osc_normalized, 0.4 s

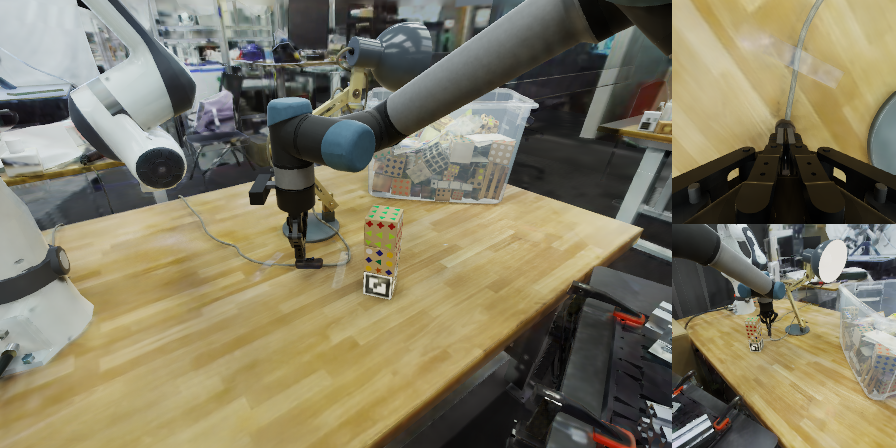R 766 61 43, 0 0 -100, 58 -82 0, 1. Camera 368 486 431, 51 -71 -49, -82 -57 -2

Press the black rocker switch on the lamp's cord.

[0.000, 0.000, 0.031, 0.000, 0.010, 0.000, 0.99]
